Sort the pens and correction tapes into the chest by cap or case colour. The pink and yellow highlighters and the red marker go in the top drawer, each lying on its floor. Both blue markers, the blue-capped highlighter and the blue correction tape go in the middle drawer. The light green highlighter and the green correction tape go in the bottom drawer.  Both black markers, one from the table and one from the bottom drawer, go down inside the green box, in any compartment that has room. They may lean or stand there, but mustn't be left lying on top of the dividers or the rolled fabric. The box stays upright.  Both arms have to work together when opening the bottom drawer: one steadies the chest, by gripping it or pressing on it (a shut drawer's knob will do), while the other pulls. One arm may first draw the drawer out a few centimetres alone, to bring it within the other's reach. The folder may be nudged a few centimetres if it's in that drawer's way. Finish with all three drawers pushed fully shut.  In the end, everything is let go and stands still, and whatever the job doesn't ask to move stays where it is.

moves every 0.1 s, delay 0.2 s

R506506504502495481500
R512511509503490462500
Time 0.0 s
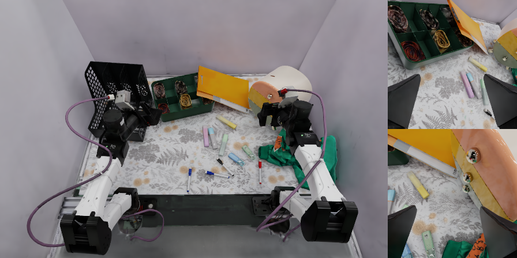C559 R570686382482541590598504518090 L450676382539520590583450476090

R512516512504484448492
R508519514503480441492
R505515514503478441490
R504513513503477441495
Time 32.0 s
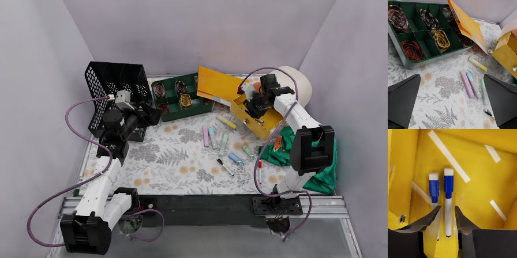C559 R559707393472587540564486576019 L450676382539520590583450476090

R484436476503503504500
R475442470506504507500
R462462457506501508509
R454476452506499509509
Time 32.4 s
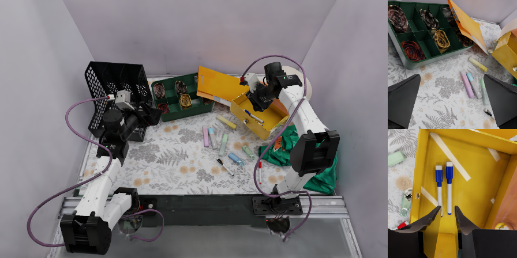C559 R557689390471585543565485575019 L450676382539520590583450476090

R455508449501499507513
R457529454499500506507
R466550464497505505511
R474561471498509504507
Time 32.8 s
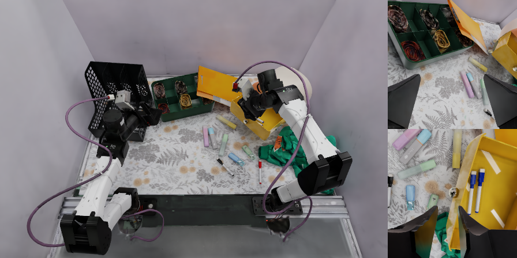C559 R542686374462582543560487579033 L450676382539520590583450476090

R482568476499511505511
R487569478500512505507
R491561482502511505508
R494553486502509504500
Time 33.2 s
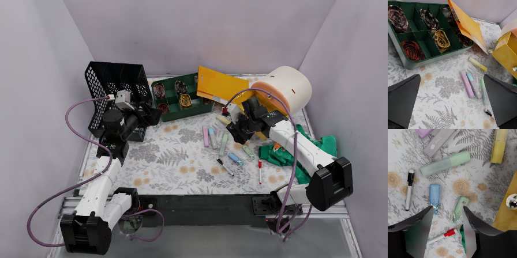C559 R537711359463586535563496578046 L450676382539520590583450476090

R498541490502507502500
R503534491500505500500
R502519497501504499500
R501510501501503499500
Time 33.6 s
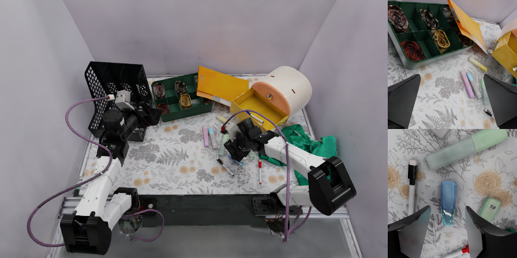C559 R537728352464587532566499575049 L450676382539520590583450476090

R499504504502503499500
R500503503502503499500
R500503502501503499500
R501503501501503499500
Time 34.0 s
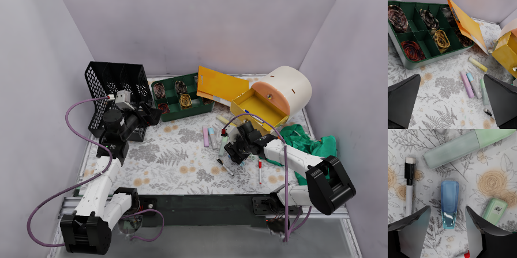C559 R537729352463587533566499575049 L450676382539520590583450476090

R501504500
R502504499
R501502499
hold
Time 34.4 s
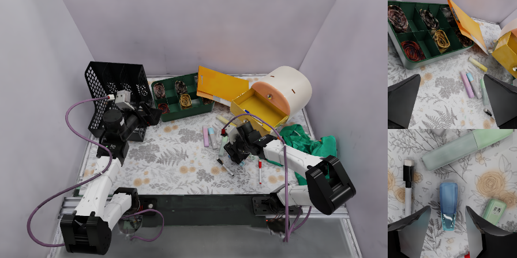C559 R537730352465587535567498574049 L450676382539520590583450476090

hold
hold
hold
R498506504501499501500
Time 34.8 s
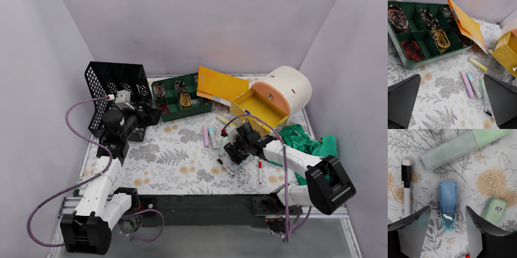C559 R537730352465587535568498573049 L450676382539520590583450476090

R495512507503499502500
R498517503501499501500
R501517499499500500500
R500508500
R499502501
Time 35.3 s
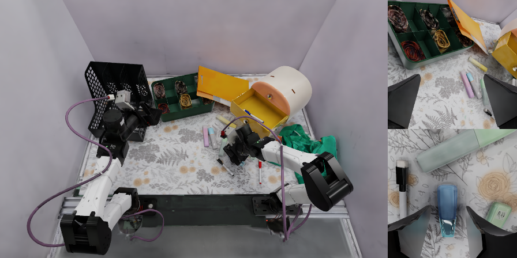C559 R537735352466587534568498573049 L450676382539520590583450476090

hold
hold
hold
hold
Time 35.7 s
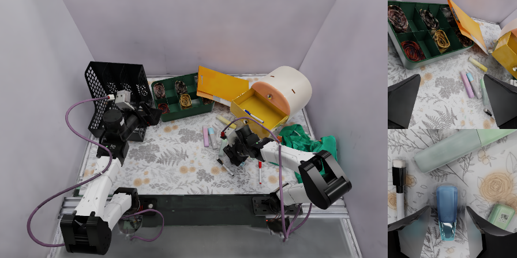C559 R537736352465587535568498573049 L450676382539520590583450476090

R500500500500500500460
R500500500500500500460
R500499500500500500462
R500499500500500500475
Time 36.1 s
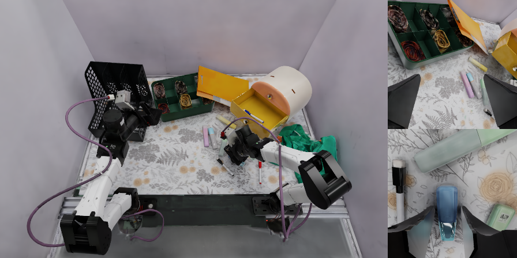C559 R537736352465587535568498573026 L450676382539520590583450476090

R500500500500500500475
R500499500500500500475
R508486491496500496490
R515472482491500493490
R517447493494502492490
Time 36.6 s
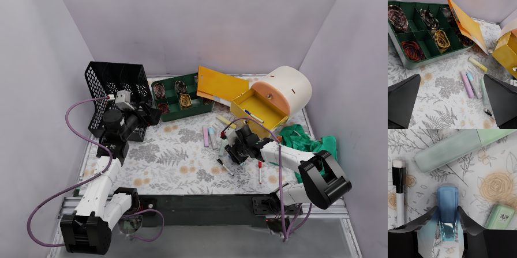C559 R537736352466587534568498573026 L450676382539520590583450476090

R516427509499504493490
R516416525505505495490
R520415531508506494490
R523415535512504494490
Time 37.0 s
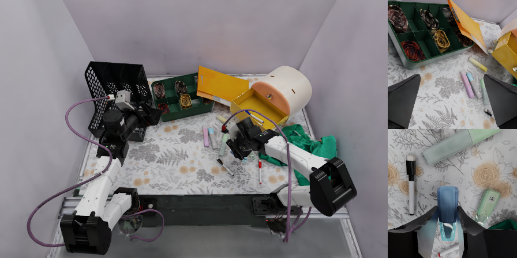C559 R538717355469588536571496571026 L450676382539520590583450476090

R523415538516501493490
R526427547519495490490
R529439554521490487490
R536464562519487484490
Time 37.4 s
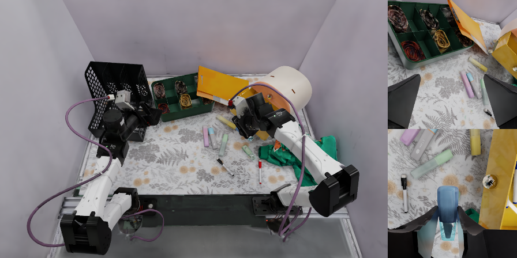C559 R543689369471580553574483565026 L450676382539520590583450476090

R540480569518487483490
R536499563515489487490
R528509556513491492490
R516515541511493496490
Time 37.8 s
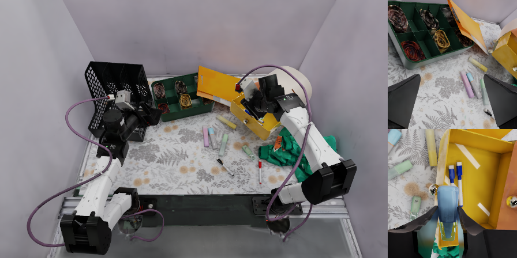C559 R556685386480576561567465566026 L450676382539520590583450476090

R510523530508495498490
R506531523505496499490
R505533521504496500490
R506535515502497500490
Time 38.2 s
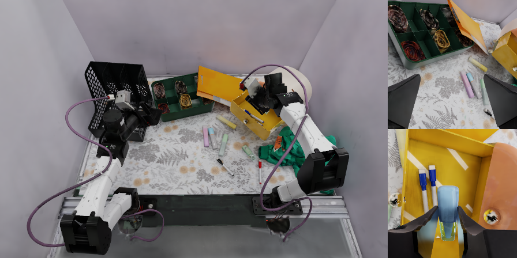C559 R561693394481574564564460566026 L450676382539520590583450476090

R507535510499498500490
R504522507
R502509507501497500490
R500499507503497500490
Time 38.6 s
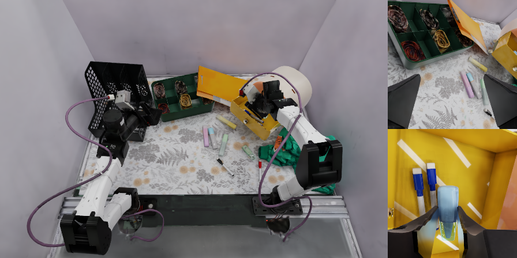C559 R563705396482577561564462567026 L450676382539520590583450476090

R499497506503497500490
R499497505503497500490
R499498505502497500490
R500499504502497500490
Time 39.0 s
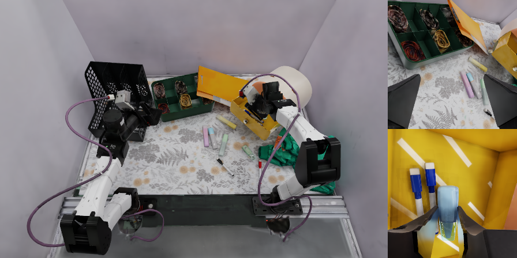C559 R563706397482576562564461567026 L450676382539520590583450476090

R500499502
hold
hold
hold
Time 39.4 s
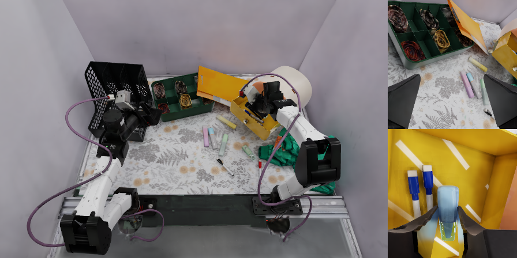C559 R563705398480575563562460567026 L450676382539520590583450476090

hold
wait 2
R500501499499501500514
R500501500500501500509
R500501500500501500508
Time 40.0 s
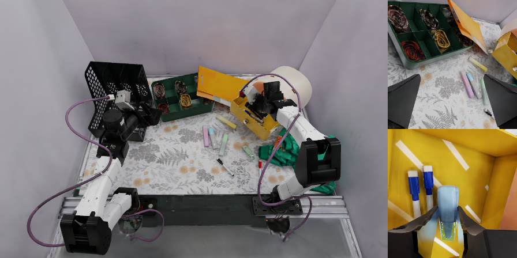C559 R563705398480575563562460568026 L450676382539520590583450476090

hold
hold
hold
hold
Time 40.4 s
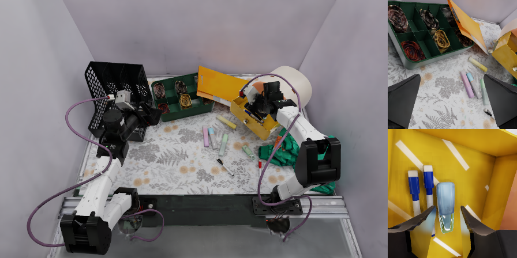C559 R563705398480575563562460568035 L450676382539520590583450476090

R500489486495502499500
R500478471490503499500
R495457469491505500500
R489435473496506501500
R475430479502510506500
R466439480504515510500
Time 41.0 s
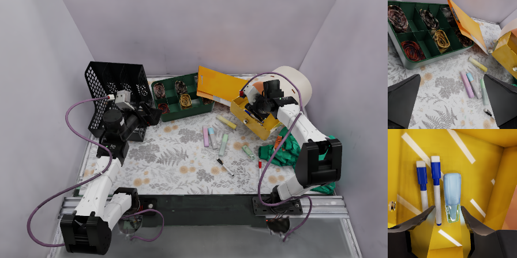C559 R562699393482579558563464569035 L450676382539520590583450476090

R451466475499518515500
R440484472495521519500
R436507474491524519500
R438522477489527519500
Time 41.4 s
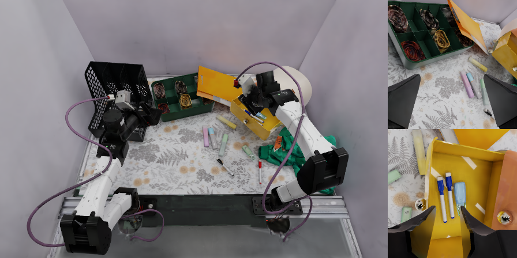C559 R547687388479576562573470562035 L450676382539520590583450476090

R446544484488532517500
R453562490487536515500
R458573491488537512500
R459573493491537511500
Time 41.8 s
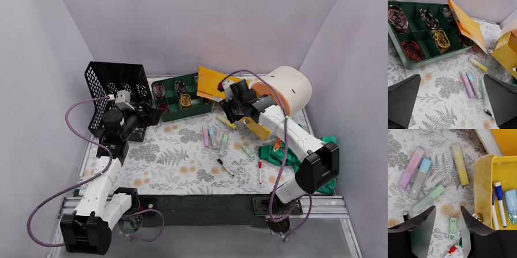C559 R527698381479580556587490547035 L450676382539520590583450476090

R465562494495530509500
R471553495498523507500
R486541495499514503500
R497533495500507499500
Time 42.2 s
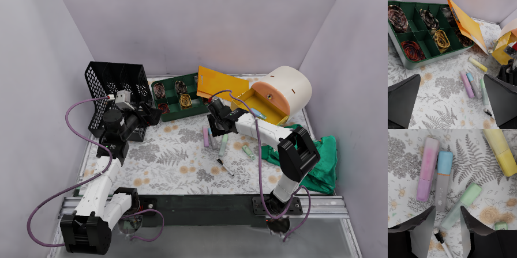C559 R516722376489587549597499524035 L450676382539520590583450476090

R502519498501504498500
R502508501502503498500
R500500503502502499500
R500497503502502499500
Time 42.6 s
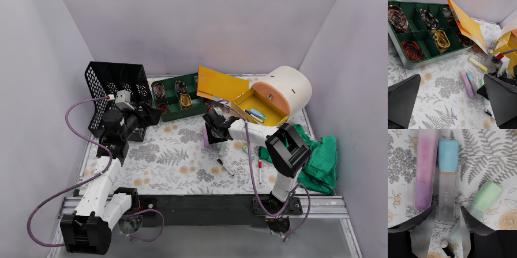C559 R515731374491588547598500519035 L450676382539520590583450476090

R501498502502502498500
R502498501502502498500
R501498501
R501498501
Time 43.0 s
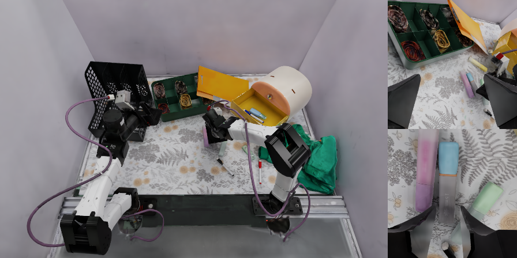C559 R515731374492587548598499518035 L450676382539520590583450476090

R501499501
hold
hold
hold
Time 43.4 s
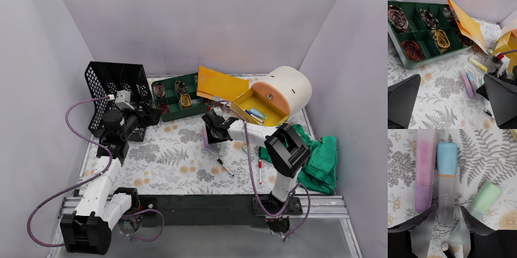C559 R515731374493587549599498517035 L450676382539520590583450476090

hold
R497506502500499501500
R495512505502499502500
R497516503501499501500
R499517500500499500500
R502513497
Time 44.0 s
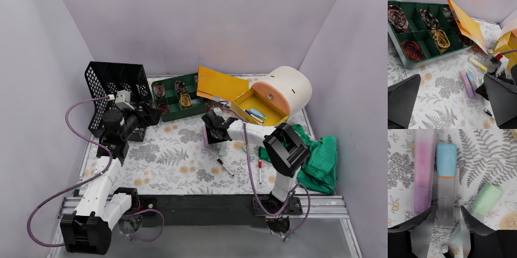C559 R515733375493586550599498517035 L450676382539520590583450476090

R502509497
R501506497
R501505498
R501505498
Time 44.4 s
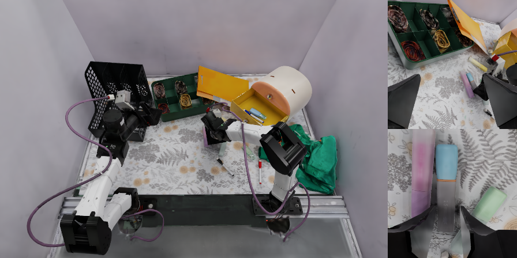C559 R515735375493587549599498517035 L450676382539520590583450476090

R501504498
R501502499
hold
hold
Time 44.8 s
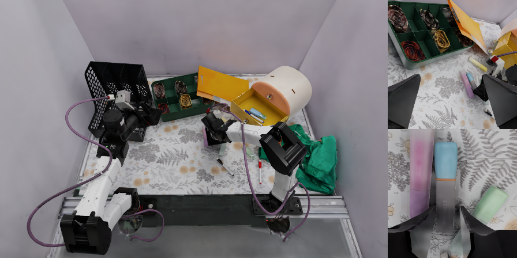C559 R515736375493587549599498517035 L450676382539520590583450476090

hold
hold
R500500500499500500466
R500500500499500500466
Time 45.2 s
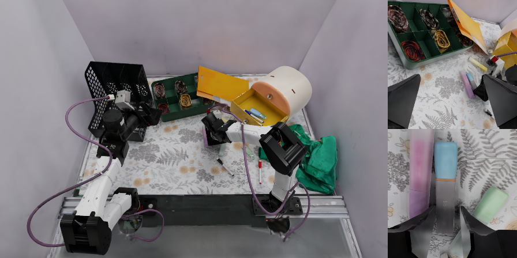C559 R515736375493587549599498517035 L450676382539520590583450476090

R500500500499500500477
R500500499499500500477
R500499500500500500477
R500500500
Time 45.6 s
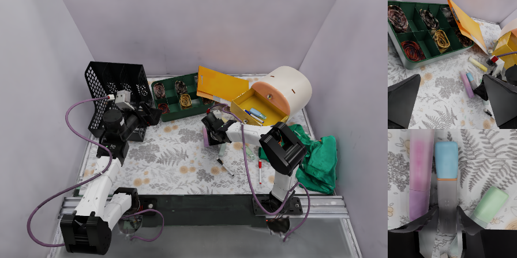C559 R515736375493587549599498517024 L450676382539520590583450476090

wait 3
R507486490494496497490
R515471480489492493490
R523449480486483493490
R527429483486474497490
R534412494491468502490
R539407499495465506490
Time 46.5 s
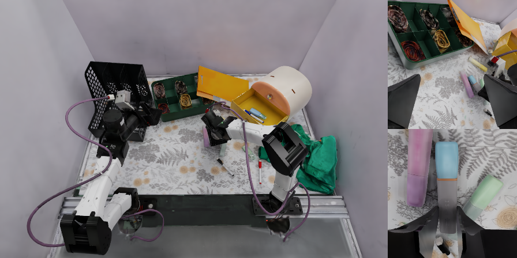C559 R518728371494592539596495528024 L450676382539520590583450476090

R543411501500464507490
R543414501505464507490
R548424504509467505490
R550431508513470504490
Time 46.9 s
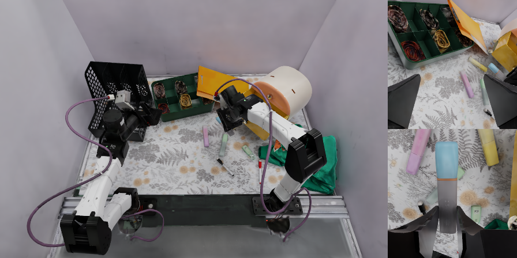C559 R532701376478591536586500552024 L450676382539520590583450476090

R557451513513473501490
R561468517512475498490
R556491518510478496490
R548508519508480495490
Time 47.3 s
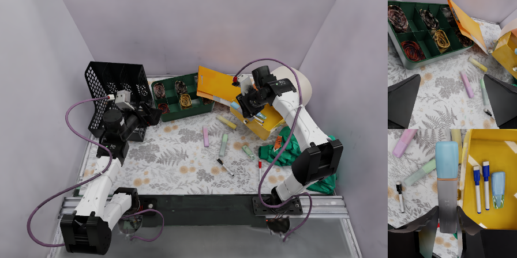C559 R551686383470586540574494567024 L450676382539520590583450476090

R528523518506485497490
R514533517504490499490
R501538514503494501490
R497536514504497503490
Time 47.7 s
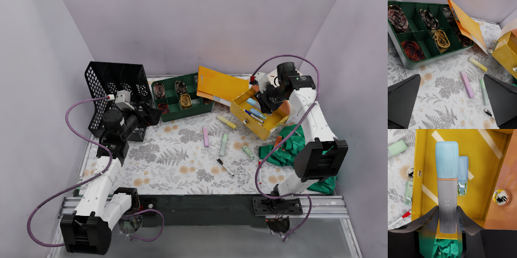C559 R566691387471587540566488574024 L450676382539520590583450476090

R495535508502497503490
R495535501499498504490
R494522501500498504490
R495511502501498504490
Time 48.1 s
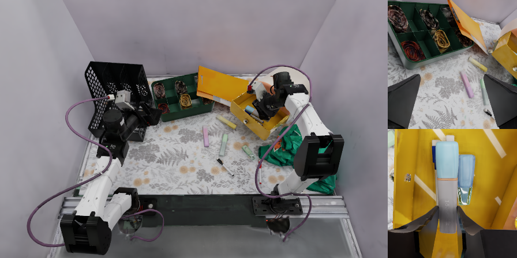C559 R566703387471588537565489575024 L450676382539520590583450476090

R494501505503498504490
R494498505503498504490
R494499503502498503490
R495499502502498503490
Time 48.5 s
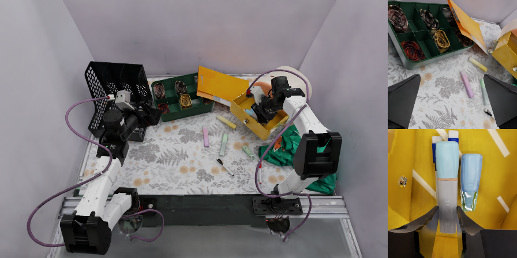C559 R566706387471588537565490576024 L450676382539520590583450476090

R496499501501498503490
R497499500
R498499500
hold
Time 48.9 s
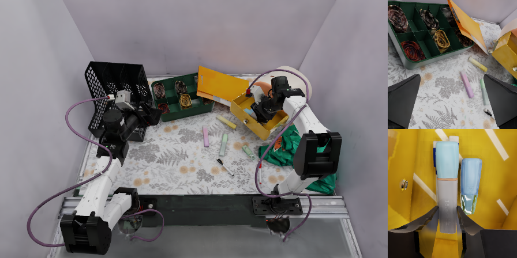C559 R565706387468587537564491577024 L450676382539520590583450476090

hold
hold
hold
R501500500500501500514
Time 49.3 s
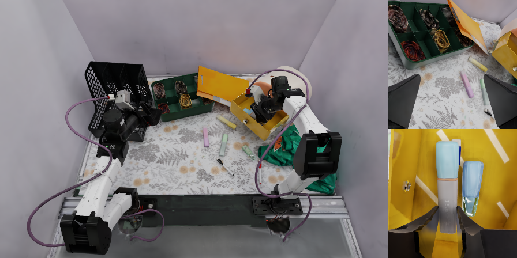C559 R565706387467587537563491577024 L450676382539520590583450476090

R501500500500501500509
R501500500500501500508
hold
hold
hold
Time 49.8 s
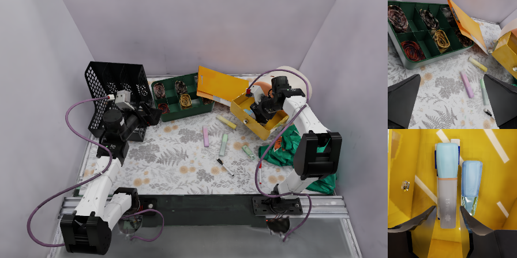C559 R565706388467587538563491577033 L450676382539520590583450476090

hold
R501485487495500499500
R502470475491500499500
R503450480495500496500
R503436490502499494500
R493440498513494486505
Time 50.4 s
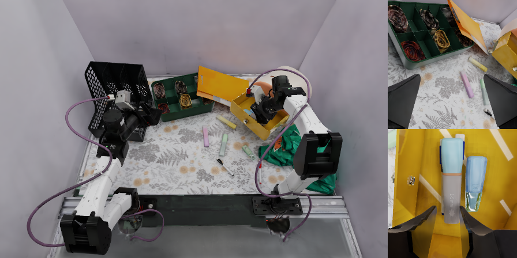C559 R565701385467588534563494577033 L450676382539520590583450476090

R485449500521489480505
R469467495527479472510
R463477496531473467506
R467492498532472463508
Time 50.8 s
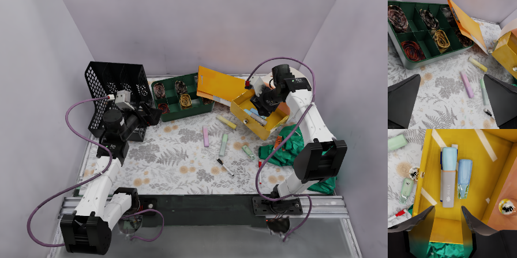C559 R559686385474586545554475581039 L450676382539520590583450476090

R472497504532473461505
R477498511534476461508
R478496514537479461505
R477502511539482463508
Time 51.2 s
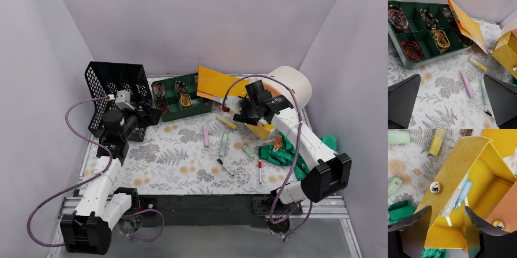C559 R546690380483581556511445583048 L450676382539520590583450476090

R476507506539484466506
R483515501533487472508
R490517500526489478505
R503507507518493486500
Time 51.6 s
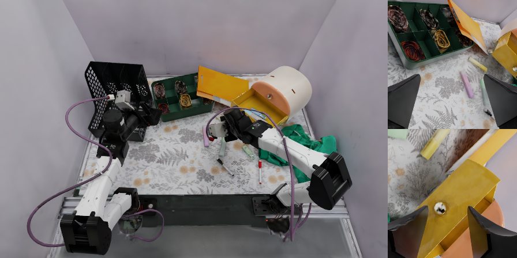C559 R537703376492569572469430564057 L450676382539520590583450476090

R511500514511495492500
R517491522508497496500
R522489526506498498500
R522489526505497499500
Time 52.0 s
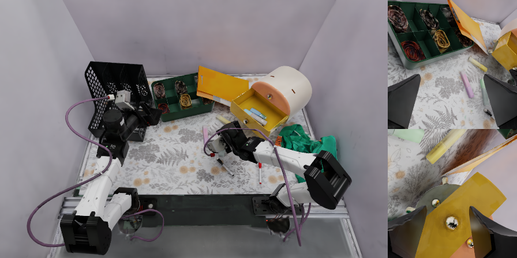C559 R540709377494563577455429555060 L450676382539520590583450476090

R519488527505496500500
R522488530505495500500
R526488533505494500500
R533489536505496499500
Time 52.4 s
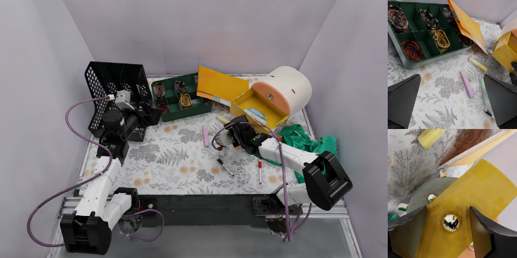C559 R548709384494563578455429554060 L450676382539520590583450476090

R536491538505497498500
R534493536504499498500
R532492534504500497500
R525487530504500498500
